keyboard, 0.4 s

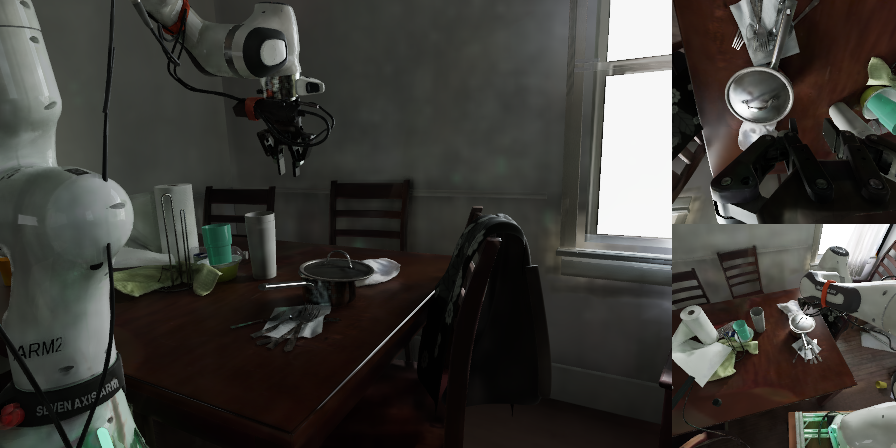R -113 83 1042, -1 96 27, -91 -12 39, 35. Camera 430, -1 20 98, 100 5 0

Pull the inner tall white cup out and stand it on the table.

> a22 f12 w39 i1 q2 l2 x1
